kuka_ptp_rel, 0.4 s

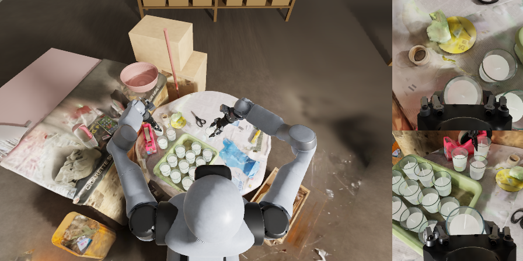R joints -145 -58 98 69 58 -19 -57, 585 -45 196, 3 57 -82, 100 -7 -1, 70. L joints 151 62 -72 -32 -74 17 55, 699 305 87, 19 -29 -94, -83 -56 1, 68. Camera -136 38 1261, 57 0 -82, 0 -100 -1

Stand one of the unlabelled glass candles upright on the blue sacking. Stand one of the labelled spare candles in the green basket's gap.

R: PTP_REL {A1 0.91, A2 6.00, A3 -1.13, A4 2.74, A5 -0.99, A6 0.98, A7 -0.70}
R: GRIP(55.8)
L: PTP_REL {A1 -11.33, A2 -2.78, A3 1.26, A4 -9.46, A5 1.86, A6 5.04, A7 2.29}
L: GRIP(56.2)
